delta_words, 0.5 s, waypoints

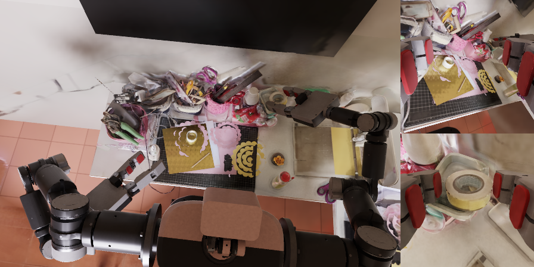R 348 1147 565, -44 71 55, 77 -2 64, 84. L -167 1066 271, 64 24 73, 71 -55 -44, 106. Camera 1296, 1 94 33, 100 -1 0

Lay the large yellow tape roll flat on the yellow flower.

R left 1 down 1 near 1 tipaway 0 close 13 L left 1 up 1 away 2 tipaway 0
